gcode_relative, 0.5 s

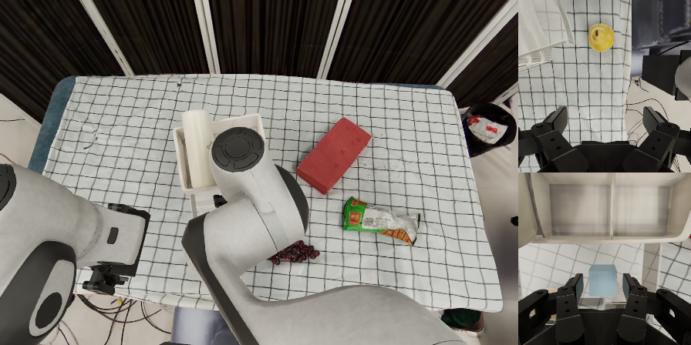R 461 39 192, 5 1 -100, 31 -95 1, 46. L 318 244 290, -4 -1 -100, -100 1 4, 85. Camera 281 -10 861, 36 4 -93, 9 -100 -1

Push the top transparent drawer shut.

T1 G91 G1 X-70.1 Y-2.6 Z3.3 A4.2 B-12.1 C-0.7 S46.1
